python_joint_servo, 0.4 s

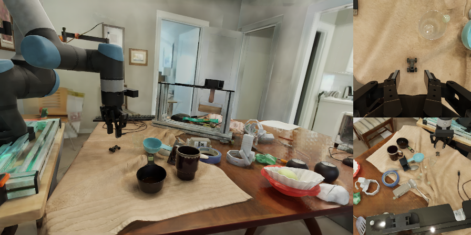R joints -202 -89 146 -147 -85 -65, 354 25 86, 3 9 -100, 68 -73 -5, 42. Camera 441 -631 302, 21 95 -22, 98 -20 9
arm.servo_j([-3.530, -1.545, 2.553, -2.568, -1.476, -1.137])
arm.gripper.move(0.042)

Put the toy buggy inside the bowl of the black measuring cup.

arm.servo_j([-3.526, -1.430, 2.594, -2.745, -1.471, -1.139])
